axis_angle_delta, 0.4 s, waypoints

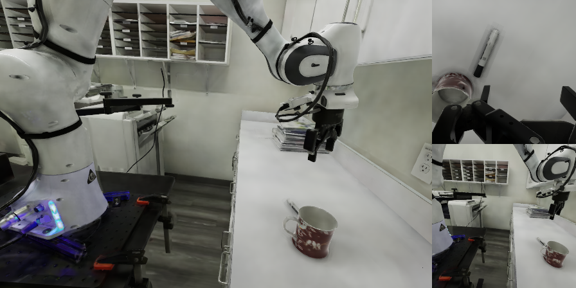R 683 131 213, 16 12 -98, 81 56 20, 88. Camera 359 -413 424, 0 94 -34, 100 2 6

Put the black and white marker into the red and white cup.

position: -3.5 4.1 -13.6; rotation: -0.72 0.02 -0.70 29.8
